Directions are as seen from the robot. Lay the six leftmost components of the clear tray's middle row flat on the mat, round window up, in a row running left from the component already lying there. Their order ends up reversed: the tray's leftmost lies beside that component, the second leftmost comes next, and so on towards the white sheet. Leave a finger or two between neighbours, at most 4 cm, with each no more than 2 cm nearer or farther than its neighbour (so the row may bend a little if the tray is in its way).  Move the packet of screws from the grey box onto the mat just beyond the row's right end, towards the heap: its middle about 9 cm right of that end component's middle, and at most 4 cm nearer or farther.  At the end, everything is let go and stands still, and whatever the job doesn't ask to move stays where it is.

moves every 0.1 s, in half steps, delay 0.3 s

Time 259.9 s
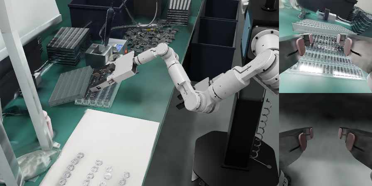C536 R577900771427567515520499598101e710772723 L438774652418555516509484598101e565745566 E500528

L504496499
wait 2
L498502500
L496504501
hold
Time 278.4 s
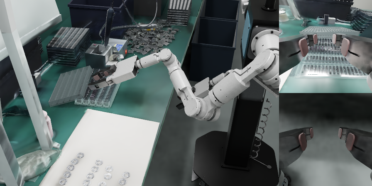C536 R577900771427567515520499598101e710772723 L437771644412545516517498599070e566750557 E500528

L506506480499500516500e545544479
L505508483499500515500e549542488
L504508491502500508500
L504508491499500506487
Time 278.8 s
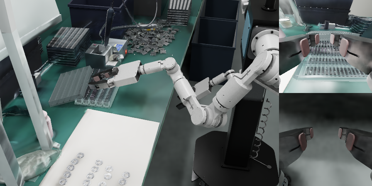C536 R577900771427567515520499598101e710772723 L438771642408535517518500598049e573758553 E500528

L504502489500502510486
L502500489500502512500e535526489
L502504487498500511500e538526498
L504508489500500508500
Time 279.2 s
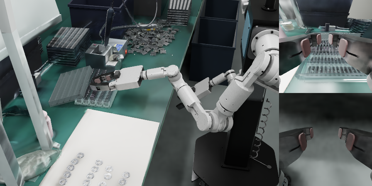C536 R577900771427567515520499598101e710772723 L438770640406527518519500598038e580763551 E500528

L504506491502500508500
L502502491499500506500
L501502494
L502504498500500502496e515508503
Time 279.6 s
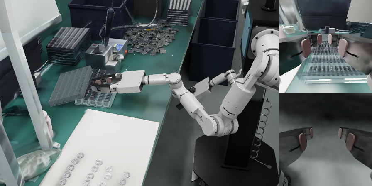C536 R577900771427567515520499598101e710772723 L439771639404520519519501598034e585767549 E500528

L500504498e517510505
L499508496500500500505
L500504498
L500504498
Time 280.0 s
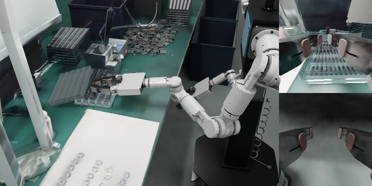C536 R577900771427567515520499598101e710772723 L439772638404519519519502598031e587769547 E500528

L500504498500500502500
L500504498500500502505
L500506498
L500504498
